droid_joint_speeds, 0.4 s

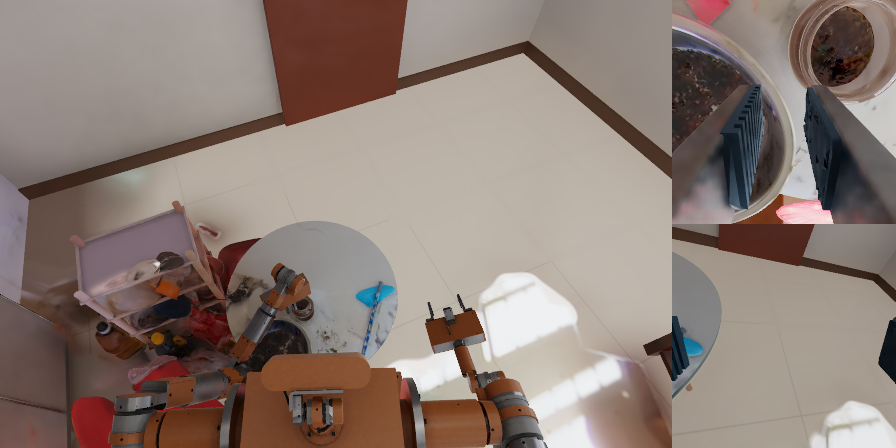R joints 70 -69 -85 -119 14 29 -9, 391 -382 258, 94 2 -35, 13 -95 29, 88. L joints -107 -108 126 -93 3 117 -67, 430 138 168, -1 0 -100, 48 -87 0, 19. Camera -81 -42 1470, 55 1 -83, -3 -100 -2

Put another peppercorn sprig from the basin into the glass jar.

[0.00, 0.00, 0.00, 0.00, 0.00, 0.00, 0.00, 0.00, 0.11, 0.12, -0.01, -0.05, -0.08, -0.08, 0.59, 0.79]
